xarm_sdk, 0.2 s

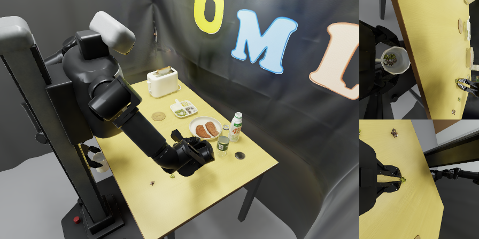R 200 -98 12, -61 58 -54, 69 73 1, 11. L -62 132 -85, 66 -24 -71, -34 -94 1, 80. Camera -121 -832 962, 41 64 -65, 85 -53 0
right.set_servo_cartesian([199.5, -98.2, 12.2, 179.0, -57.2, 137.6])
right.set_gripper_position(104)
left.set_servo_cartesian([-61.6, 131.7, -85.2, 179.5, -44.8, -19.4])
left.set_gripper_position(735)

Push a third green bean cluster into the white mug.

right.set_servo_cartesian([186.6, -89.1, 12.0, 179.4, -57.3, 137.2])
right.set_gripper_position(102)
left.set_servo_cartesian([-61.7, 131.8, -85.2, 179.5, -44.8, -19.5])
left.set_gripper_position(354)
